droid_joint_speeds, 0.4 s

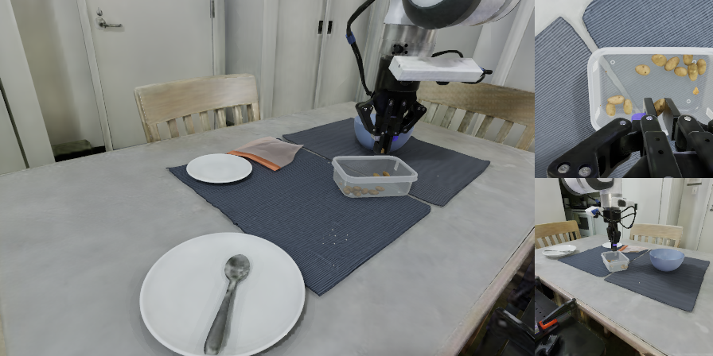R joints -8 13 1 -140 -3 154 26, 485 -55 95, 0 -1 -100, 53 85 -1, 14. Camera 194 504 324, 66 -59 -47, -65 -76 5

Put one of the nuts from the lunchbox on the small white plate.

[0.01, 0.03, 0.00, 0.04, 0.00, -0.01, 0.02, 1.00]
